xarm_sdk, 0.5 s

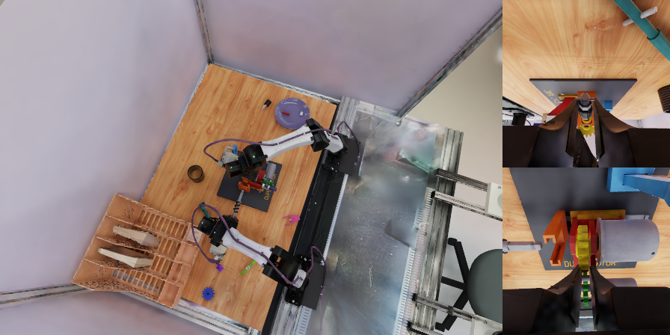R 334 -24 119, 21 0 -98, 2 -100 0, 12. L 346 172 86, -1 -25 -97, 100 1 -1, 16. Camera 214 303 1349, 10 -28 -95, -94 -34 0
right.set_servo_cartesian([333.8, -23.9, 119.3, 179.9, -11.9, 1.3])
right.set_gripper_position(119)
left.set_servo_cartesian([346.1, 171.8, 86.4, -179.5, 14.7, 90.9])
left.set_gripper_position(160)

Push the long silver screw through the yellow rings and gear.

right.set_servo_cartesian([334.6, -23.7, 101.9, 179.3, -11.7, 1.4])
right.set_gripper_position(0)
left.set_servo_cartesian([346.1, 171.8, 86.5, -179.6, 14.8, 90.8])
left.set_gripper_position(0)
